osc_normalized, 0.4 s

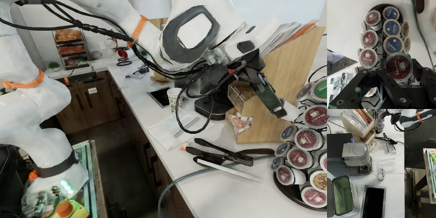R 582 -356 545, 45 -44 -78, 69 73 -1, 49. Camera 199 -551 762, 34 80 -49, 90 -43 -10

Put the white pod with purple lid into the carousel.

[-0.001, -0.003, -0.001, 0.000, 0.000, 0.000, 0.80]
